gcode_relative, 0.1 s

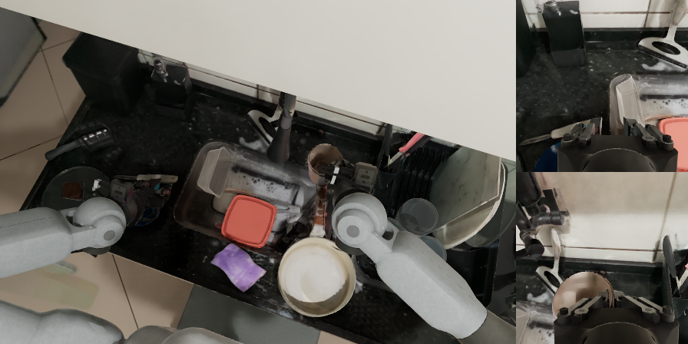R 577 -103 236, 68 19 -71, 17 -98 -9, 7. L 400 302 158, 65 -1 -76, 0 -100 1, 34. Camera 127 -51 1164, 35 13 -93, 34 -94 0

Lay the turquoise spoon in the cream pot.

T1 G91 G1 X22.0 Y-8.2 Z-4.8 A-0.2 B-0.1 C-2.0 S0.0
T2 G91 G1 X-7.4 Y14.1 Z-12.8 A0.2 B-0.7 C2.1 S34.7
